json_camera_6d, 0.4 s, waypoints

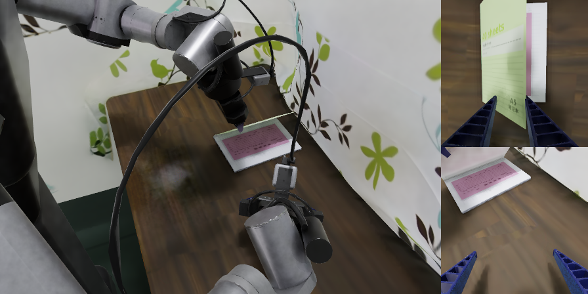R 134 124 769, 16 -18 97, 98 14 -13, 103. L 44 -60 878, 30 47 83, 40 73 -55, 38. Camera 702, 0 -69 -72
{"right": {"position": [0.134, 0.124, 0.769], "rotation": [0.113, -0.974, -0.198, 0.981, 0.140, -0.131], "gripper": 0.103}, "left": {"position": [0.044, -0.060, 0.878], "rotation": [0.863, -0.504, -0.033, 0.403, 0.728, -0.555], "gripper": 0.038}}

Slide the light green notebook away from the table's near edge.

{"right": {"position": [0.135, 0.125, 0.767], "rotation": [0.115, -0.973, -0.201, 0.980, 0.144, -0.136], "gripper": 0.103}, "left": {"position": [0.055, -0.016, 0.891], "rotation": [0.864, -0.495, -0.097, 0.399, 0.787, -0.470], "gripper": 0.038}}
